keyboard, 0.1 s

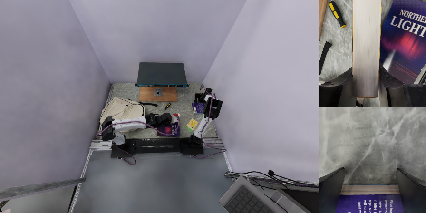R 468 957 651, -2 81 58, 100 0 3, 79. L 68 781 340, 51 70 50, 34 37 -86, 26. Camera 975, 2 86 51, 100 -3 0

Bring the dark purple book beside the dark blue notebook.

R> d1 r8 w2 L> a2 f2 s5 i3 e2 j2 x26
